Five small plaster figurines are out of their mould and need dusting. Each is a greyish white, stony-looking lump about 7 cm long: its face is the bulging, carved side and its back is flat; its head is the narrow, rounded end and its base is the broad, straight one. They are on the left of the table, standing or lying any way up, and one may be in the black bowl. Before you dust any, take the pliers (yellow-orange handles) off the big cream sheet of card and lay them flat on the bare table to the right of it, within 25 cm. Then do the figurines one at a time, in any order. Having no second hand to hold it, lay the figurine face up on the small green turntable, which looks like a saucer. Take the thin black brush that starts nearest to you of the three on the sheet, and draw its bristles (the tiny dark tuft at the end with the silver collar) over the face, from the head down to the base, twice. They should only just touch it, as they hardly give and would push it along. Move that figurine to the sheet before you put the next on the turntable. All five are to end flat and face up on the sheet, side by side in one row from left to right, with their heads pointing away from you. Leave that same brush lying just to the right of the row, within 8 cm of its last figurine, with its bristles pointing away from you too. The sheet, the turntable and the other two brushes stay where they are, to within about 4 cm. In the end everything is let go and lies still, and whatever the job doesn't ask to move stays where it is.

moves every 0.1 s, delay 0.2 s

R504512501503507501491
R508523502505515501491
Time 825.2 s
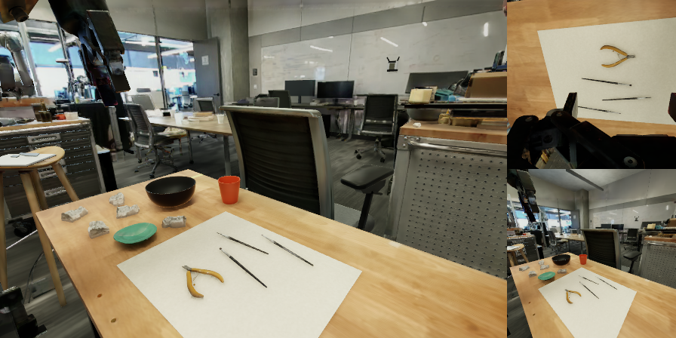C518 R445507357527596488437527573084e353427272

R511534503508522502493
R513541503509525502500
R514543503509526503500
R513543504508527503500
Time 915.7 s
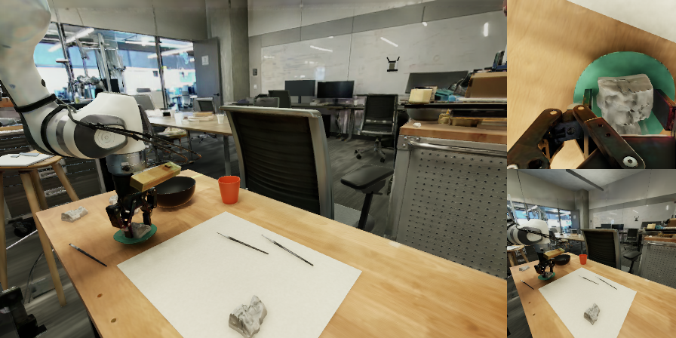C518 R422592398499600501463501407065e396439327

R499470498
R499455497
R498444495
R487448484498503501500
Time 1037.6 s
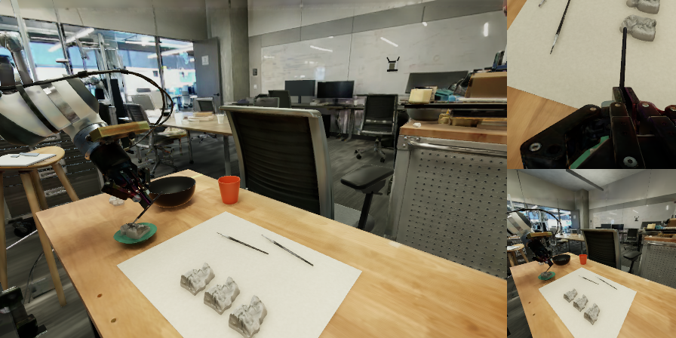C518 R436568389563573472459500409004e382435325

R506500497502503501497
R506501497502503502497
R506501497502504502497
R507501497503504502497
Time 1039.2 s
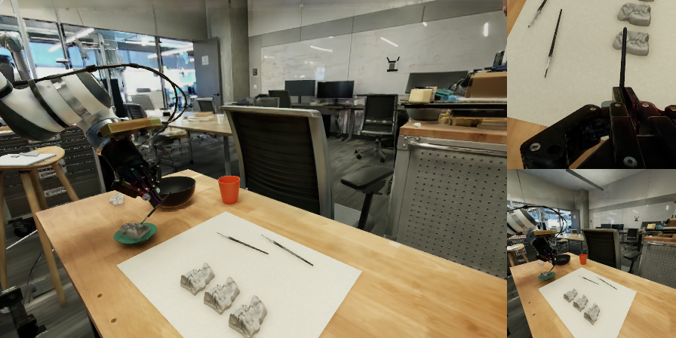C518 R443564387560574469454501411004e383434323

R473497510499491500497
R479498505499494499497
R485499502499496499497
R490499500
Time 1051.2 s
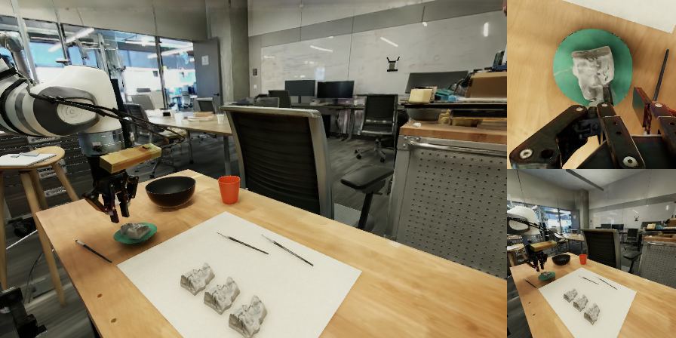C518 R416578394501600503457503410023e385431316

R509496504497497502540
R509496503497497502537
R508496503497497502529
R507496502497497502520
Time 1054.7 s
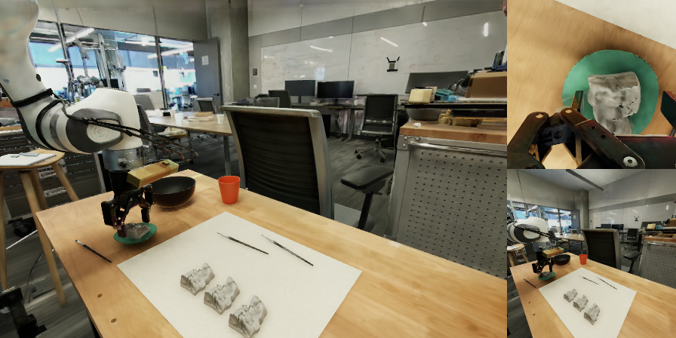C518 R421590396498600498464497407073e391438327

R503507507
R503507506
R502506505501499499494
R501505503501499499494
R501502502500499499491
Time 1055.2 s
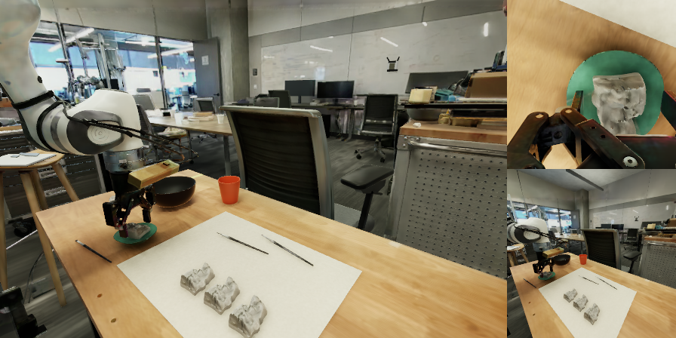C518 R422591397499600499464499407070e392438328

R500500501500500499495
R500499500500500500460
R500498500500500500460
R500498499500500500460
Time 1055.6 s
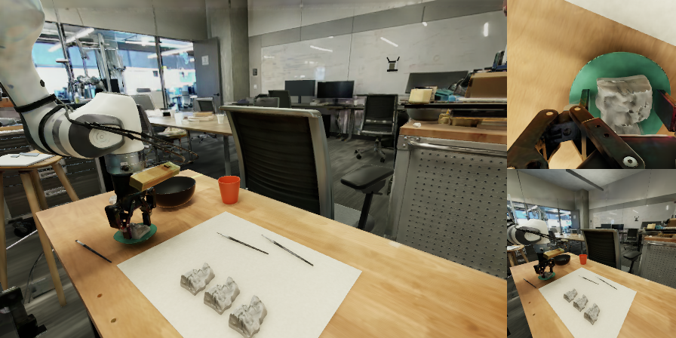C518 R422592398499600500464500407058e392439329

R499499499500500500460
R499499499500500500460
R499499499500500500460
hold
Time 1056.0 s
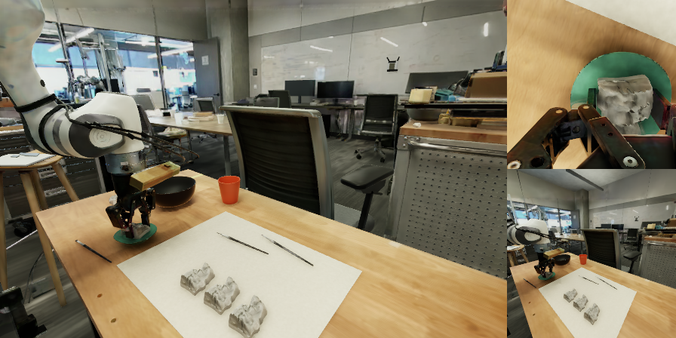C518 R422592398499600500464500407050e392439329

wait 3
R500490499
R500481499
R500473498
R499467496
R498473494498523501490
R497481492498547501490
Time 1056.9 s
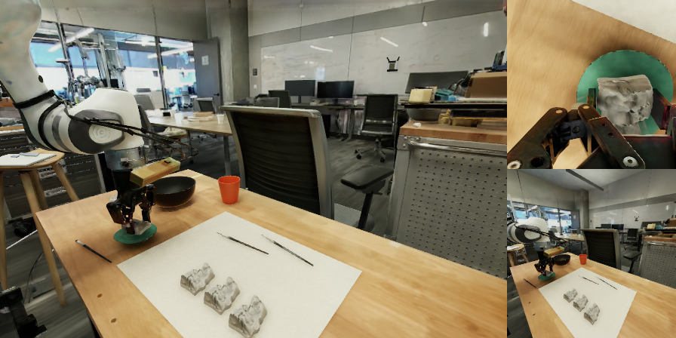C518 R423587400500600502465502407050e391437327

R496490491498566501490
R495496491498575501490
R503498485498563502490
R512498479498548502490
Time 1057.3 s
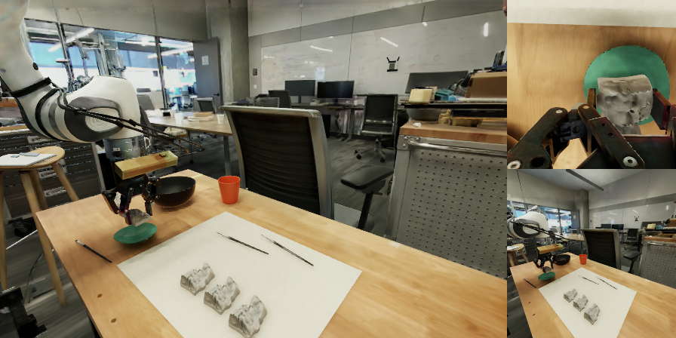C518 R423583399501600502422502437050e389435324

R520497474498537501490
R525496472499532501490
R524495472499530501490
R522495473500529501490
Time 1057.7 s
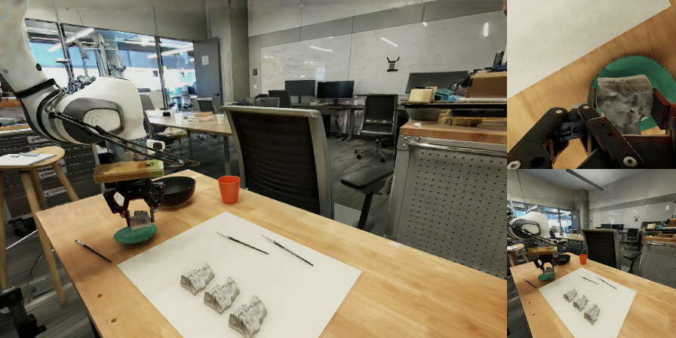C518 R428584394501600500403501475050e388435324

R522495473500528501490
R522495473500528501490
R523495473500528501490
R524496474500528501490
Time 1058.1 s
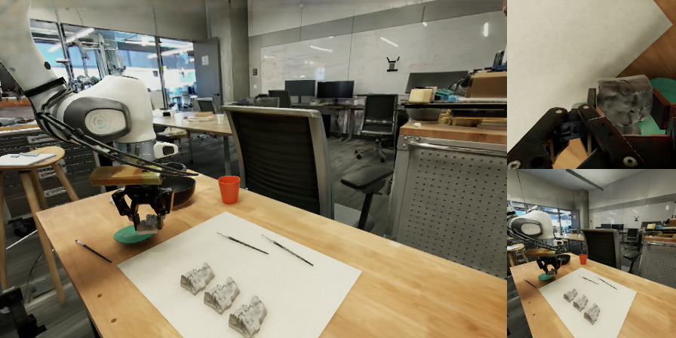C518 R436583387500600500400500501050e389434322

R524496474500528500490
R524496474500528500490
R523496474501528501490
R523496475501528501490
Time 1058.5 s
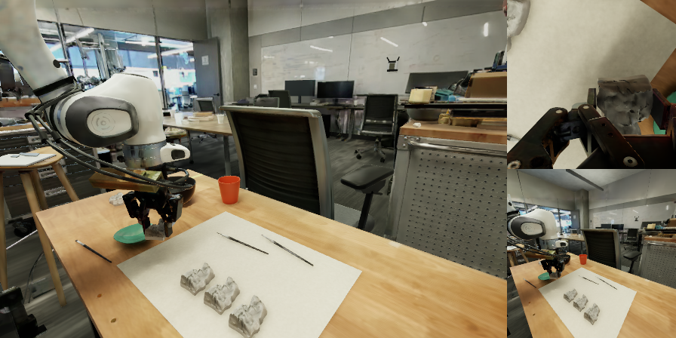C518 R444583380501600499404501527050e391434320

R522497476501527501490
R520497478501524500490
R516498482500521500490
R511502487500516500490
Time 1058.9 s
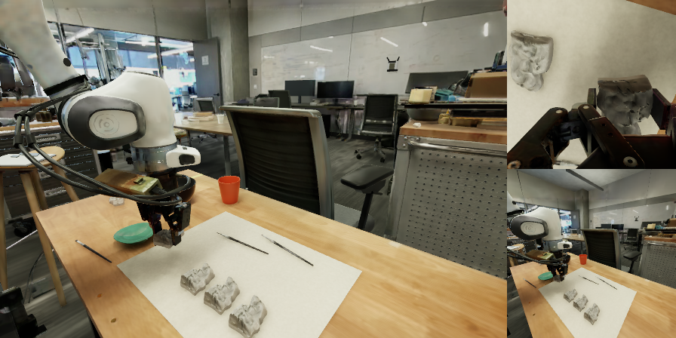C518 R451583373500600500413500550049e392434319

R507505491501513500490
R505507493501510501490
R505510493500509500490
R506511493500508500490
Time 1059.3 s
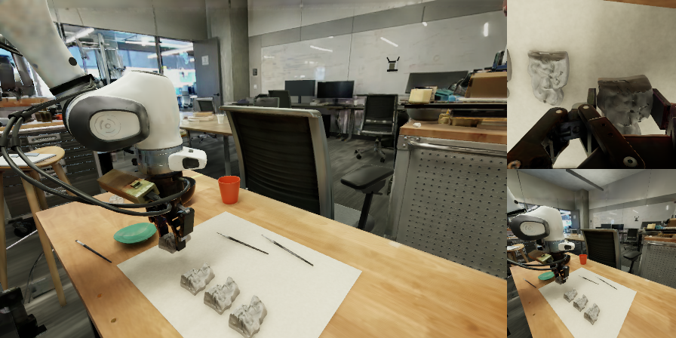C518 R454583371500600500420500560049e393434319

R506512494500507500490
R506512495500507500490
R505510497499505500490
R504507498500504500490
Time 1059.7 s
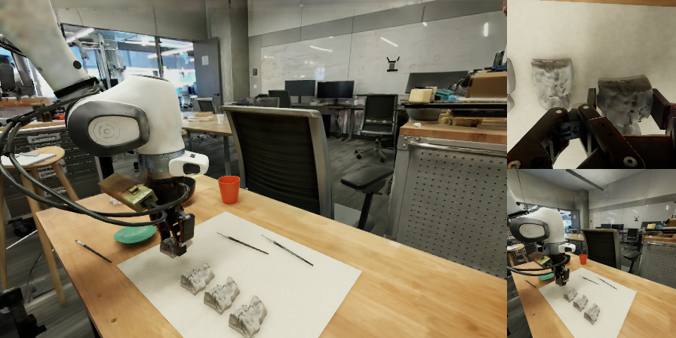C518 R455585369500600501423499564049e394434320

R503505500500503500490
R503504501500503499490
R503503501
R502504501
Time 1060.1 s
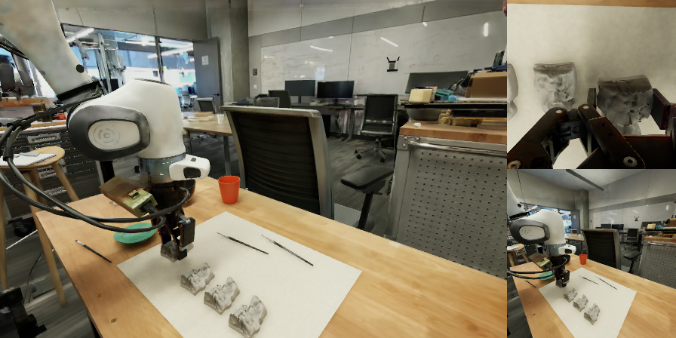C518 R455586368500600500424500565049e394435321

R502504500
R502503500
R502501500
hold
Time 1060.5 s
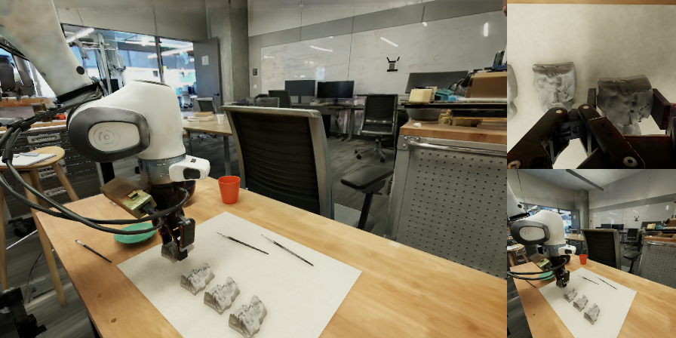C518 R455587368500600500425500566049e395435321

R501499501
hold
hold
hold
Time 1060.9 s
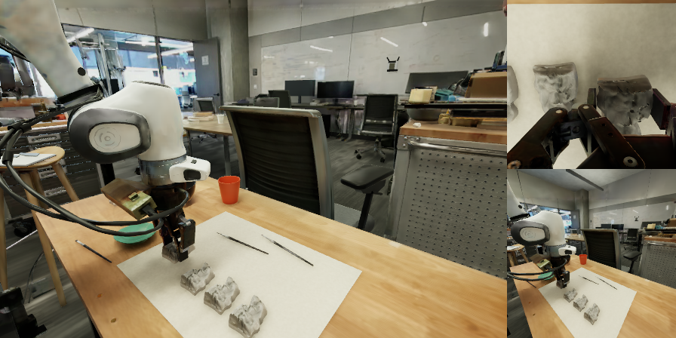C518 R456587368500600500426500567049e395435321

hold
R500510500
R500520500
R500524500
R501524500
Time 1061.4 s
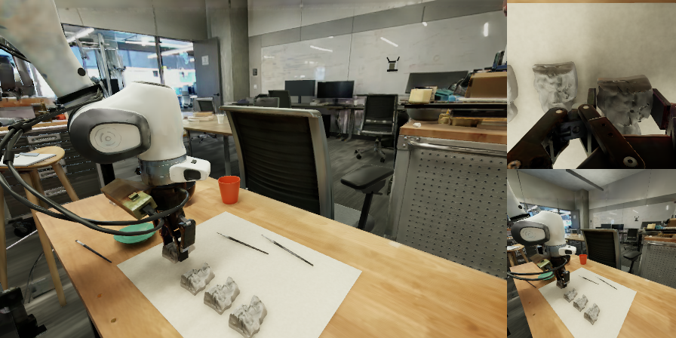C518 R456588368500600500425500567049e396436322

R502519501
R502513501
R502507501
R502504501
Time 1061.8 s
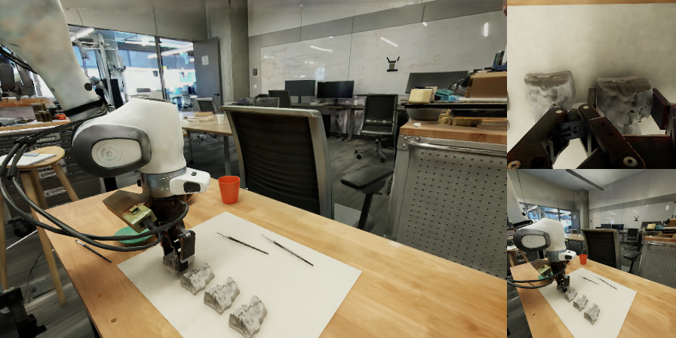C518 R455595368501600499426501568049e398439326

R501501501
R501501501
hold
hold
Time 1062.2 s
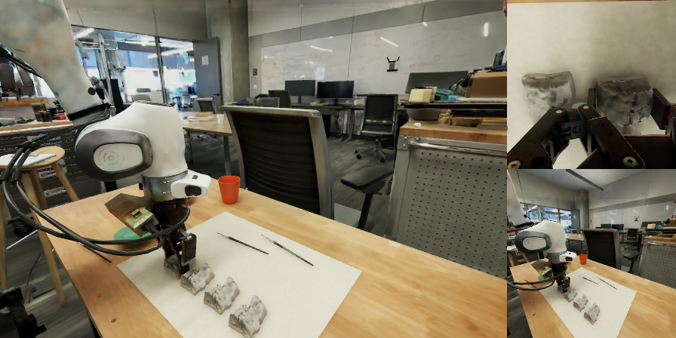C518 R456596368501600499426501568049e398440327

R501501500501498501514
R501501500501499501510
R500500500500499500510
hold
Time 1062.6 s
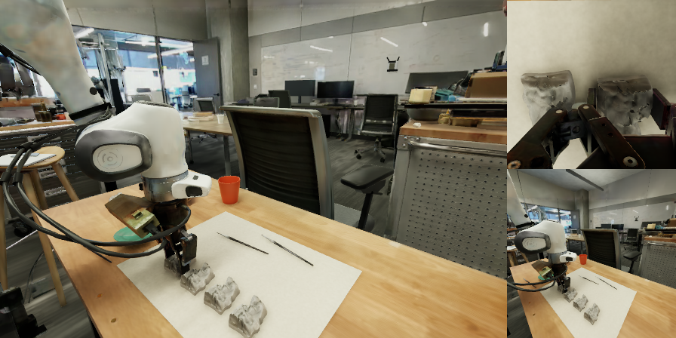C518 R456596368500600500425500567056e399440327

R499487500
R499473500
R499460500
R495450498
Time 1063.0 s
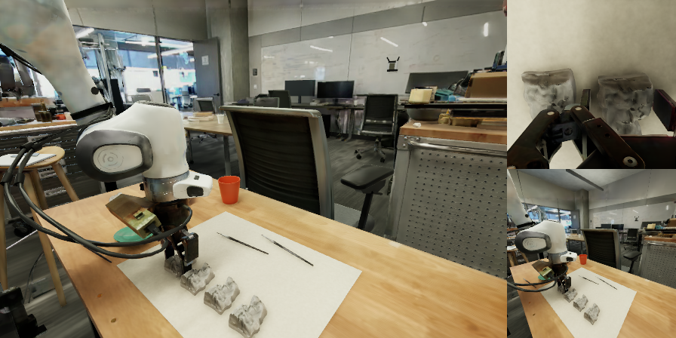C518 R457595369501600500425500566060e398440326

R491444497500502502500
R489443495500503503500
R487445492499503503500
R486447490499503503500
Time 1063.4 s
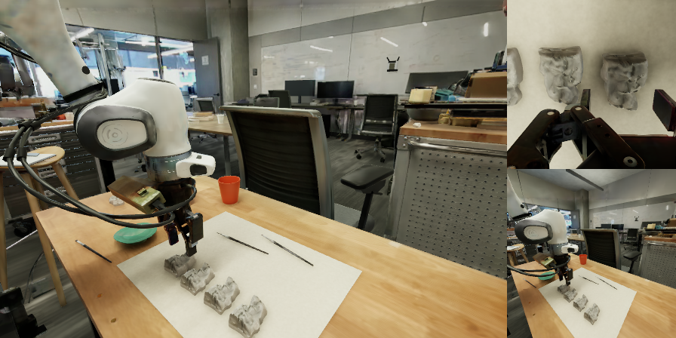C518 R459582371502600501424501565060e394434319

R485448490499503502500
R485449490499503502500
R485463490498503502500
R486477490498502502500
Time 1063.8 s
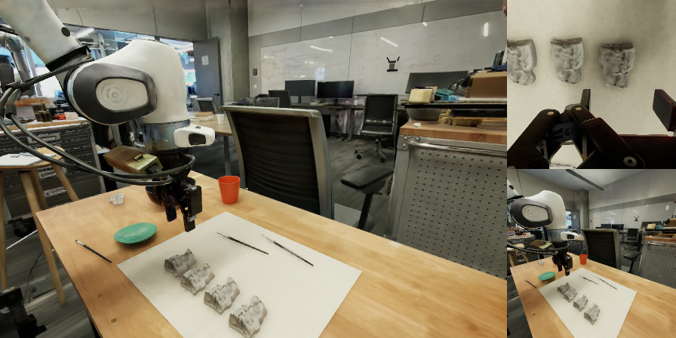C518 R459568371502600502424500565060e391429309

R488489490498502502500
R489497489497502502500
R490499490497503501500
R491498490497502501500
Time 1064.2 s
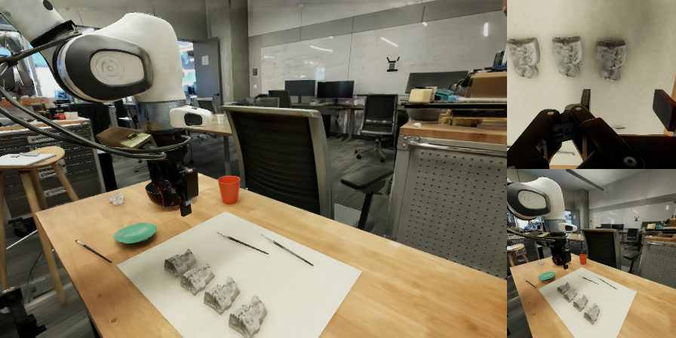C518 R458562371501600503424499565060e389427303

R492497493
R494496496
R497496498
R499497499
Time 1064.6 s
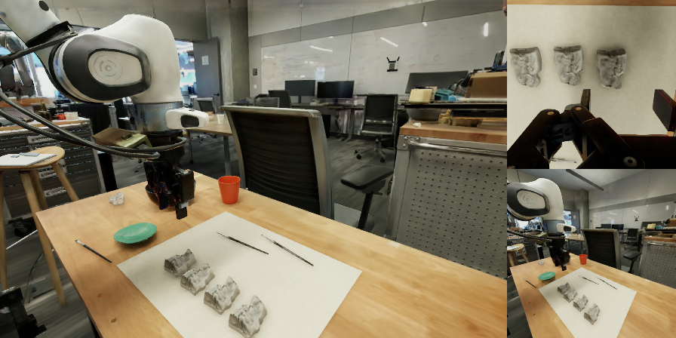C518 R456563369500600500425500566060e388427302

hold
hold
hold
hold
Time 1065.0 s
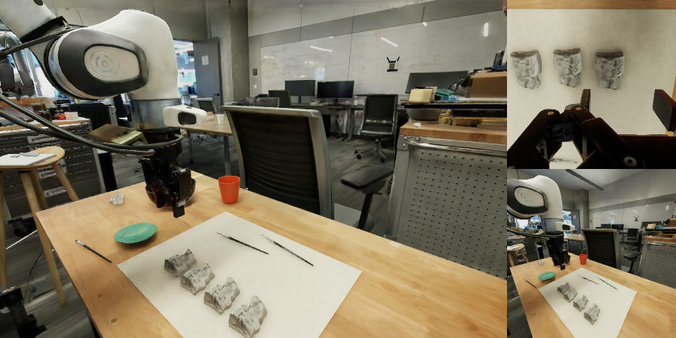C518 R456561368500600500425500566060e388427301

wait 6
R501501501e501501502
R501501504500502500500e501501504
R500501507500504499500e501501506
R500501512500506499500e501502509
R499501518500508498500e501503512
R500501524500510498500e501504515
R500501529500512497500e501505519
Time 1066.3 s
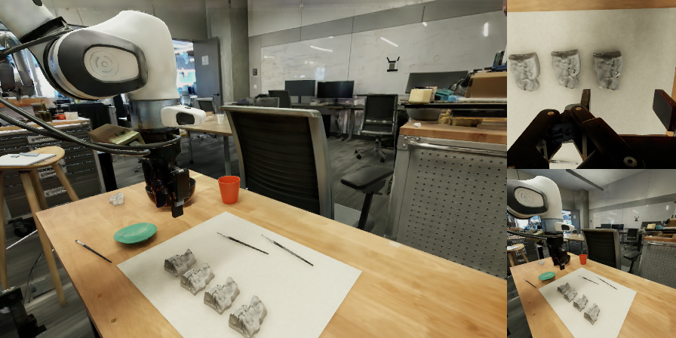C518 R455562370500600500428500570060e388427302

R500502533500514497500e502506522
R499503537501516496500e502507524
R497504540501518496500e502508525
R495505543502520496500e502508527
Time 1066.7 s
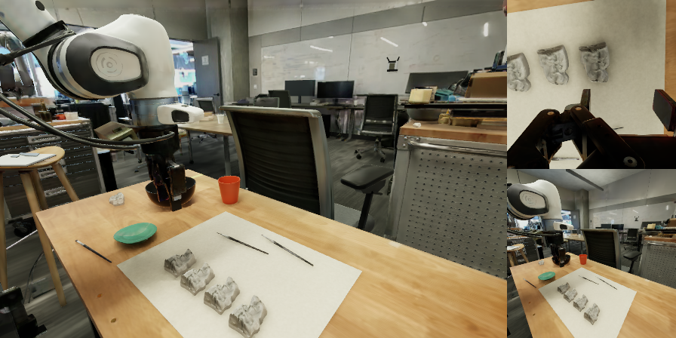C518 R453561378502600500438501578060e388428305

R493507546502521496500e502510528
R491508549503522497500e502511530
R488509551504523497500e502512531
R485511553504524497500e502513531
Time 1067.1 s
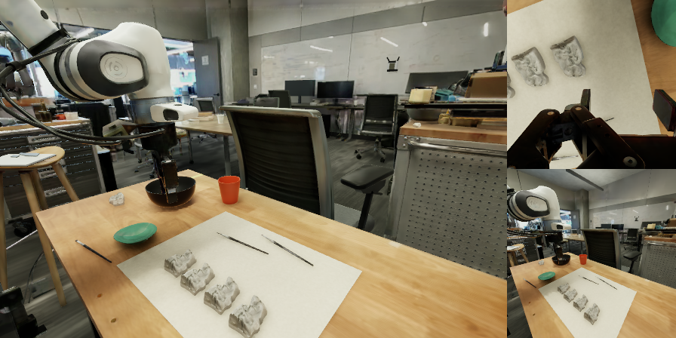C518 R449562390505600500455502589060e387429311

R481512555505525498500e501514532
R477513557505525499500e501515532
R474514557505526500500e501516532
R470515557506526500500e500517532
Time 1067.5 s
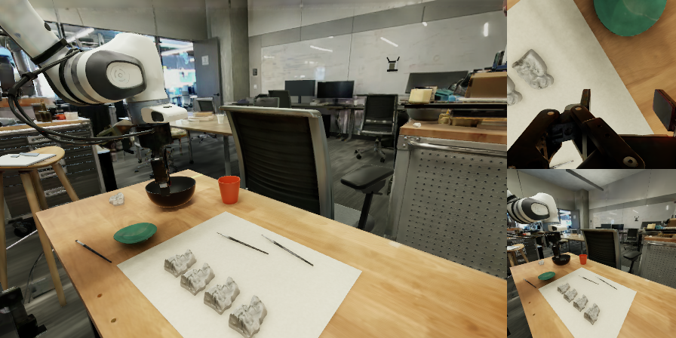C518 R442564404507600502478499598060e387432318

R467516557506527501500e500518532
R463517556506527502500e499518531
R460517554506527503500e499519530
R458517553506527504500e499519530
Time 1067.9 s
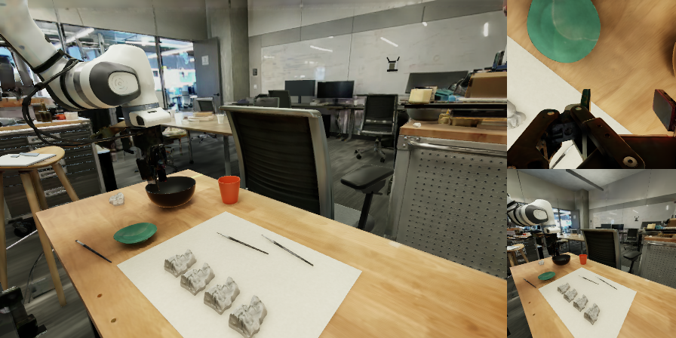C518 R430567420506600505505495600060e386436326

R457517551506527505500e499520529
R455517549506527505500e499520528
R454517547505526506500e499520527
R453517544505526507500e499520526
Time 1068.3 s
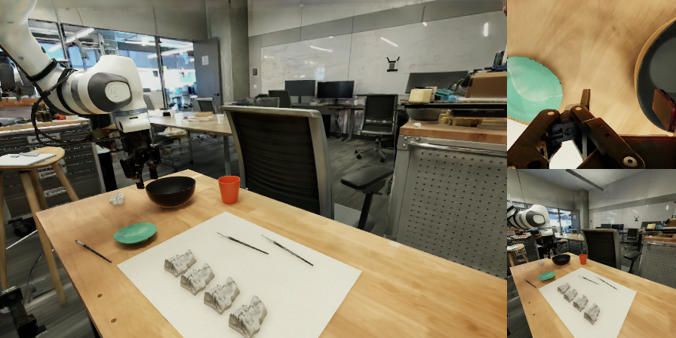C518 R416570433504600508532491594060e385440333

R454517541505525507500e498520524
R455516539505525508500e498520523
R455515536504524508500e498519521
R457514533503522508500e499519520
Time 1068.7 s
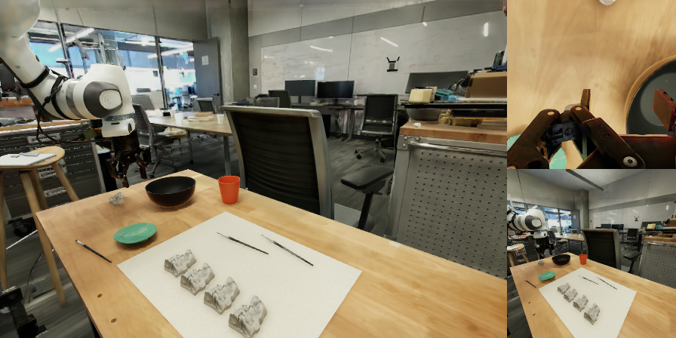C518 R401574444500599511555490583060e384444338

R459512531503521508500e499518518
R462511528503520508500e499517517
R466510526503518507500e499516515
R470510523502516507500e500515514
